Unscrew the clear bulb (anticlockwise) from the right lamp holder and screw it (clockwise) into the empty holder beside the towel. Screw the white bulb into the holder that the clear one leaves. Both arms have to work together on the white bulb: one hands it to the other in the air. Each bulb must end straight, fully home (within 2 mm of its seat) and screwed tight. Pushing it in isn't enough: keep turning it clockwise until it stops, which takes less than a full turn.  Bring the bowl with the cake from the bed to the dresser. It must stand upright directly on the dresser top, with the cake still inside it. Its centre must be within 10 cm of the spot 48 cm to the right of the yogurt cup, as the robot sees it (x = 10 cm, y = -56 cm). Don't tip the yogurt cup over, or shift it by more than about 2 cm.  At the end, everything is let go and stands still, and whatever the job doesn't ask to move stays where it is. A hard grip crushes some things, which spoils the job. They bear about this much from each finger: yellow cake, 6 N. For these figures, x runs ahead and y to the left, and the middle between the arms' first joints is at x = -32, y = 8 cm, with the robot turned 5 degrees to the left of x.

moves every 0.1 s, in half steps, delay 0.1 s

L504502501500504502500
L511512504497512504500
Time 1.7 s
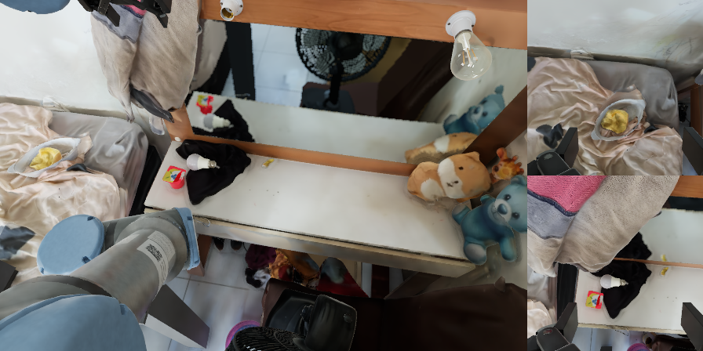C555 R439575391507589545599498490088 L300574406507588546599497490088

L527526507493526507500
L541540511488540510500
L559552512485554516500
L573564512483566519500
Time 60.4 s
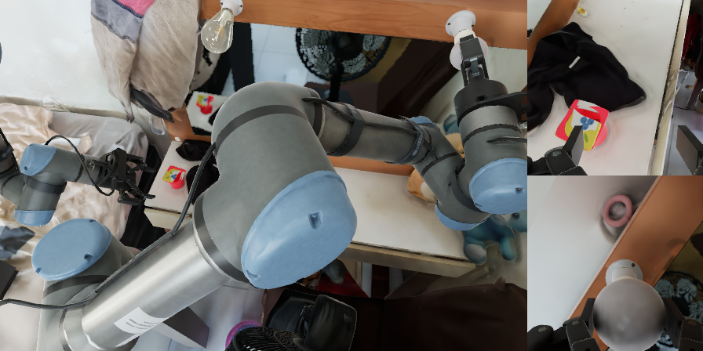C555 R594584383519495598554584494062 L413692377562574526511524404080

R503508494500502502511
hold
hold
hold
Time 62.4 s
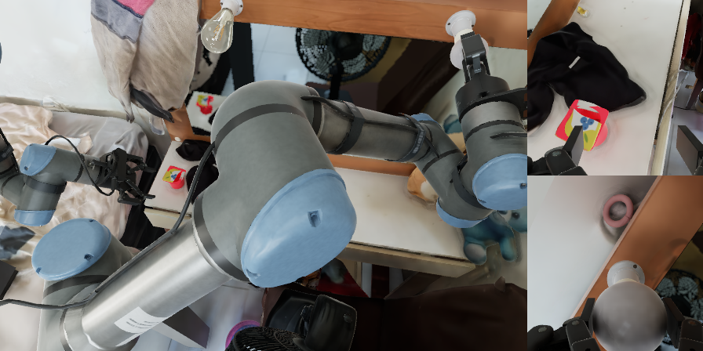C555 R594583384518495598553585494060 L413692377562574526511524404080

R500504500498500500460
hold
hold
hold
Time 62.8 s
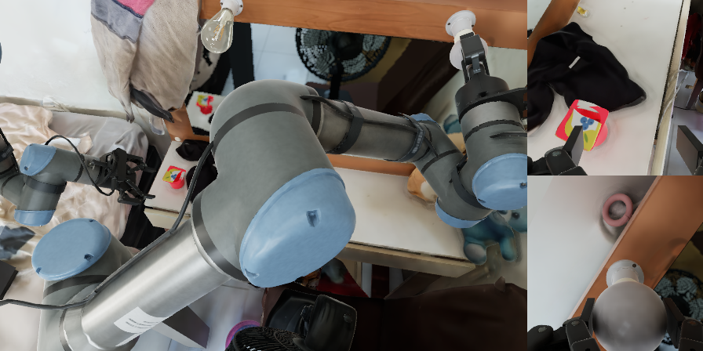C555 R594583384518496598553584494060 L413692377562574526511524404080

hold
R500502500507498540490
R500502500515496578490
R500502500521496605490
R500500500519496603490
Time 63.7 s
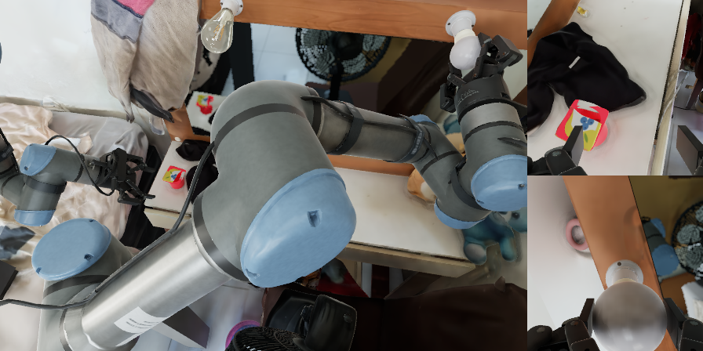C555 R594584384519496598465593511061 L413692377562574526511524404080

hold
hold
hold
hold
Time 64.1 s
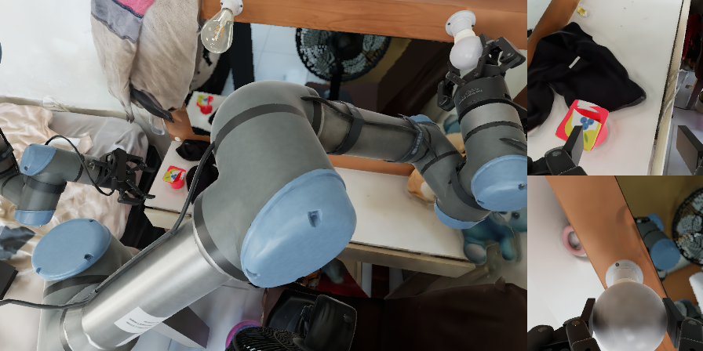C555 R594584384519496598459590512059 L413692377562574526511524404080

R500498502500500500528
R500498502500500502528
R500498502500500502528
R500498500502500500520
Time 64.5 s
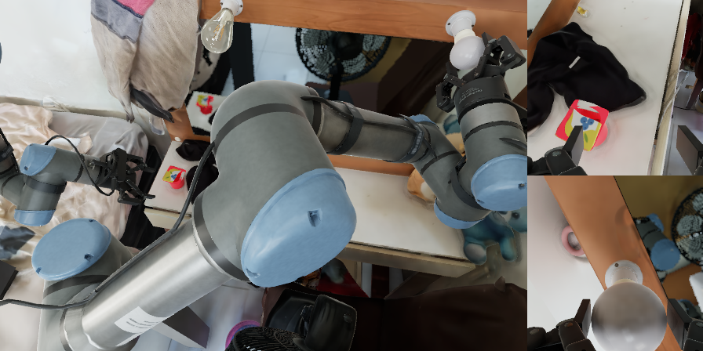C555 R594584384519496598458590511074 L413692377562574526511524404080

R500498498502500500507
hold
hold
hold
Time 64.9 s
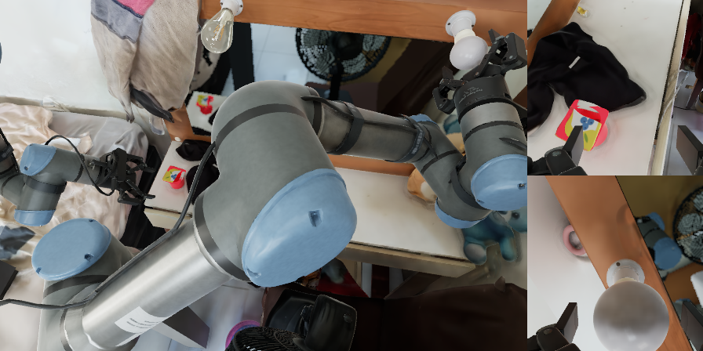C555 R594583384519495598458590512087 L413692377562574526511524404080

hold
R494502466498500488500
R482504406494502466500
R476504378491502456500
R483498418495502471500
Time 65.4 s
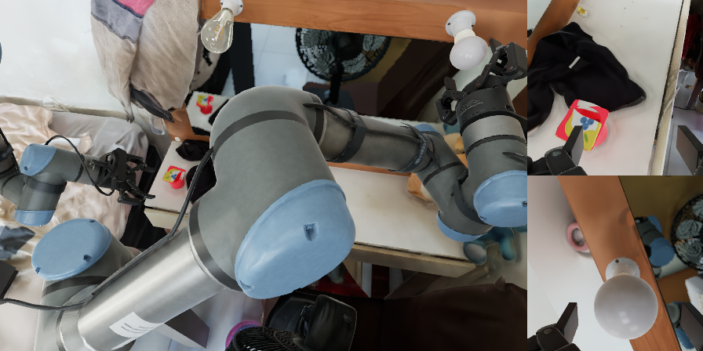C555 R592584375519496598469594510087 L413692377562574526511524404080

R494498475498500489500
hold
hold
R498496502
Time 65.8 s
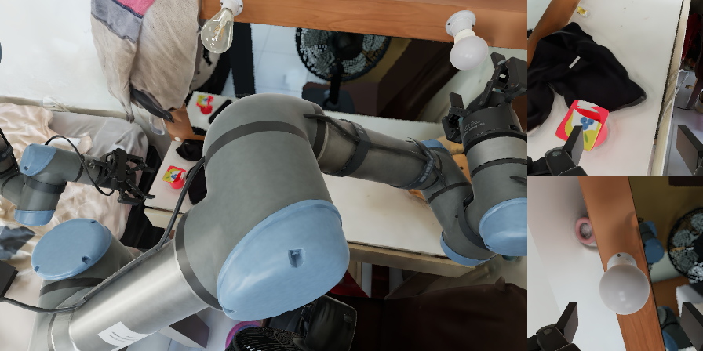C555 R591585368519496598477597509087 L413692377562574526511524404080

R498496502
hold
hold
hold
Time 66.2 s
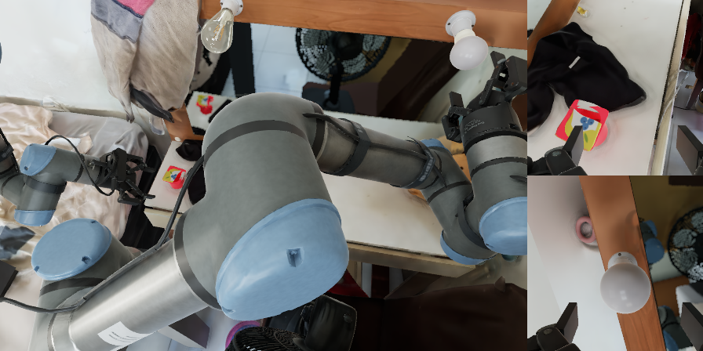C555 R590584368519496598477597509087 L413692377562574526511524404080

L490502510499496504500
L463508540498486510500
L420516580495472519500
L373524612491458529500
L331524623486450536500
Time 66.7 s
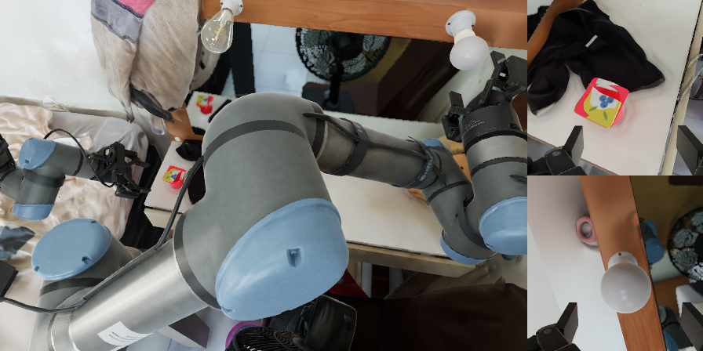C555 R590584368519496598477597509087 L404694386553579531520524405080

L295522617483444542500
L269514597479442543500
L257508568476442545500
L260498538475446540500
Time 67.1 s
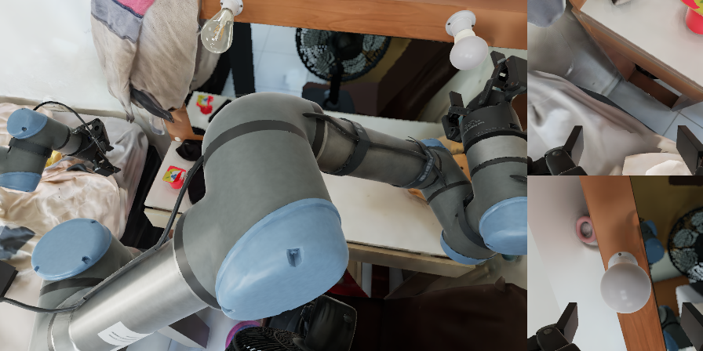C555 R590584368519496598477597509087 L367698406519592533546522414080

L279492511475452538500
L313486493477460531500
L357486482482470525500
L411488485487480514500
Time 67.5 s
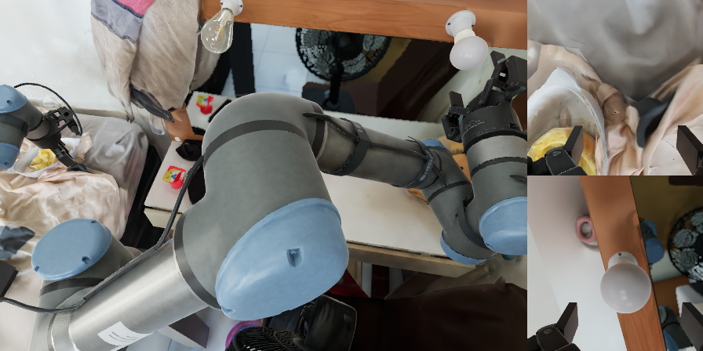C555 R590584368519496598477597509087 L329697408489597520564522427080

L461494491495492507500
L490498496
hold
hold
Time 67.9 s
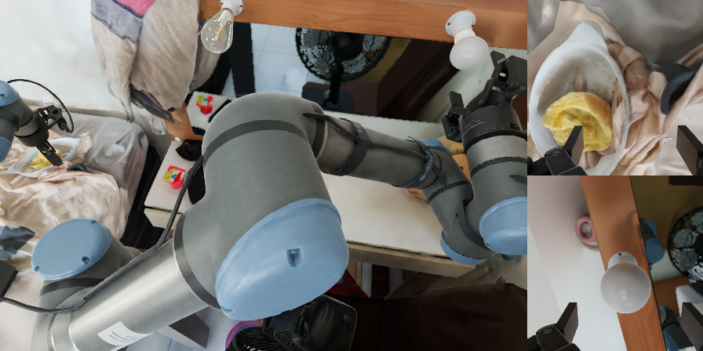C555 R590584368519496598477597509087 L321695407483597516567523430080

hold
L498512502500500500460
L495524505500502500460
L493532507500502500460
